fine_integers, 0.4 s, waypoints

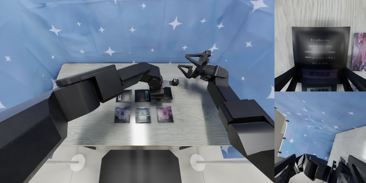R 635 -201 171, 41 91 12, 27 1 -96, 98. L 541 -92 25, 0 -26 -96, -100 0 0, 74. Base. Camera 217 23 610, 50 0 -87, 0 -100 0
63510,-20118,17120,-14671,1303,-5455,9812,54074,-9186,2529,20828,-20739,2757,7351,0,0,0

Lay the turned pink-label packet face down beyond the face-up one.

63503,-20109,17131,-14686,1286,-5474,9996,54271,-9122,1742,20884,-20773,2760,8782,0,0,0
